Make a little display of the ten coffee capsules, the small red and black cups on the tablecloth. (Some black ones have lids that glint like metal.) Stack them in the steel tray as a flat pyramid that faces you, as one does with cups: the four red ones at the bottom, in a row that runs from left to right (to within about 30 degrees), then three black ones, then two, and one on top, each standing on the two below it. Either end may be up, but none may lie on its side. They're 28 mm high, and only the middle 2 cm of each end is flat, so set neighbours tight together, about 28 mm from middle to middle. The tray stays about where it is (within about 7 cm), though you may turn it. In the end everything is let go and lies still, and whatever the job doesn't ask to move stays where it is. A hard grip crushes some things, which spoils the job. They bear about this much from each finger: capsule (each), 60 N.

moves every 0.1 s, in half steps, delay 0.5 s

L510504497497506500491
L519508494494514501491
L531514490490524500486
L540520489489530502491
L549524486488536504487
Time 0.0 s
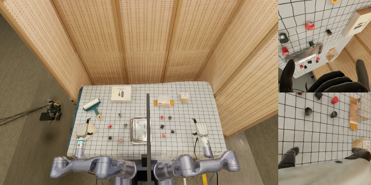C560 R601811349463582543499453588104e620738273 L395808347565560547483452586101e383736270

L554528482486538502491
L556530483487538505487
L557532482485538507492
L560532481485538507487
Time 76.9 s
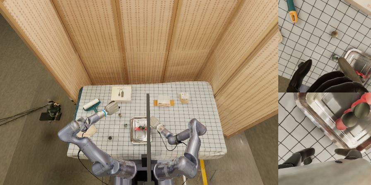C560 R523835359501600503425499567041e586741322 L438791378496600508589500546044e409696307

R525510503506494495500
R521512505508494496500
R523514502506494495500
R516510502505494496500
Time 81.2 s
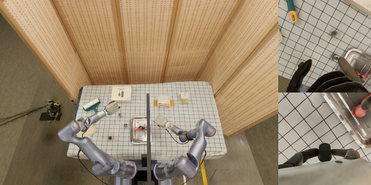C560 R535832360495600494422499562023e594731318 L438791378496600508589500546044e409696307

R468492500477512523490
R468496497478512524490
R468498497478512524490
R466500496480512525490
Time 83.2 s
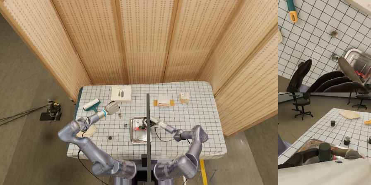C560 R502827357414532459457501590023e591754315 L438791378496600508589500546044e409696307

R491506499497502508490
R496502499
hold
hold
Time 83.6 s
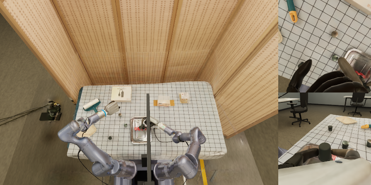C560 R499828357410522462461500592023e589760314 L438791378496600508589500546044e409696307

hold
R500514500
R501524498
R501524498
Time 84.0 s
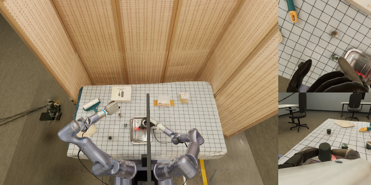C560 R498829357409517463463501593023e587763313 L438791378496600508589500546044e409696307

R500516500500500500506
R500516500
R500516497
R500514497
R500512500
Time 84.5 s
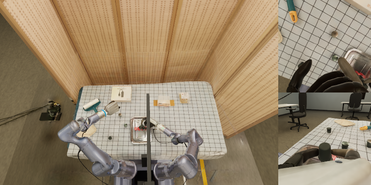C560 R498832357409517463463501593023e586765312 L438791378496600508589500546045e409696307

R500512500
R500508500500500500514
R498504499
R500502500500500500496
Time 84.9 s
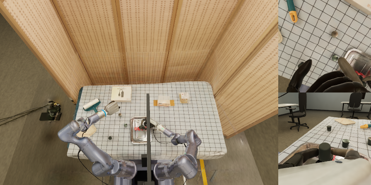C560 R498835357409517463463501593023e584767312 L438791378496600508589500546045e409696307

R500502500500500500495
R500502500500500500504
R500500497500500500505
R501500498500500500522
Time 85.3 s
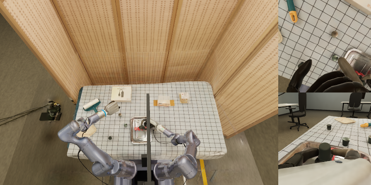C560 R498836357409517463463501593024e583769311 L438791378496600508589500546045e409696307

R500500500500500500521
R502500501500500500513
R502500501500500500505
hold
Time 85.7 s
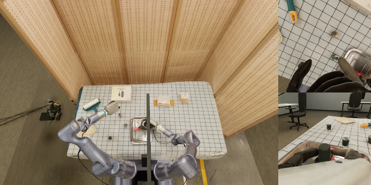C560 R498837357409517463463500593025e583769311 L438791378496600508589500546045e409696307

hold
R500488500 L499506494497498498500
R500478500 L498512486493496495500
R516464499501504496500 L495524477487492494500
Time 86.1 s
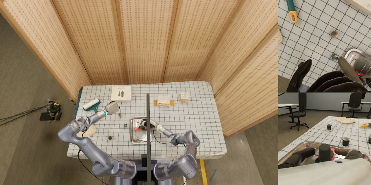C560 R498836357409517463463501593041e583769311 L438791378496600508589500546045e409696307

R532458493503508492500 L492532470484490491500
R553462491501514491500 L489536467484490491500
R564470486501516488500 L490538466486490492500
R565476487501516488500 L492534470486492492500
R566480486501514488500 L492534470486492492500
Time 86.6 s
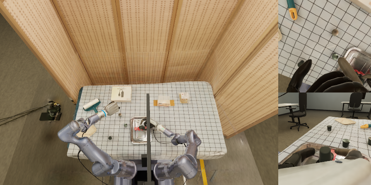C560 R499834356409518463463500593041e586766311 L438792377498600505588499547045e409696307

R569484485502514487500 L490536469487492491500
R572486485502516487500 L491540464485490490500
R545492488500510493500 L493526478492494494500
R547494489500510493500 L493524478492494494500
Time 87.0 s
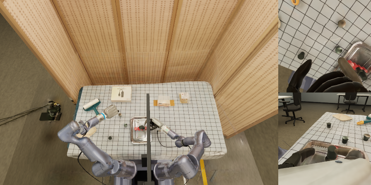C560 R509827354408528471470500595041e598758308 L436799370504600495585500553045e407699308

R559494486501512488500 L492532473489492492500
R573494483500516486500 L489540467487490491500
R547496489501510491500 L493526478492494494500
R547496489500510493500 L493526478490494493500
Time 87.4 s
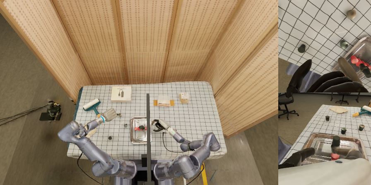C560 R522824351409537480479500598041e607751301 L435806364510598486582500558045e406702309

R560496484501510488500 L492532473490492490500
R574498482500514486500 L491542464487492491500
R548498488500510490500 L495528477490494493500
R545500488499510492500 L493526478492494494500
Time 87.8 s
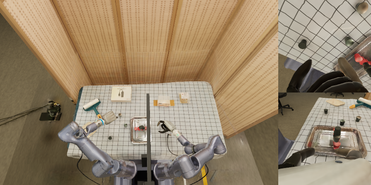C560 R534823349411544488486500599041e611745296 L434812359516597480579500562045e404706310

R559498486501510488500 L494532471490492490500
R574502482500514486500 L489542463488490489500
R548500488500510490500 L495528477493494493500
R545500488499510492500 L495528477493496493500
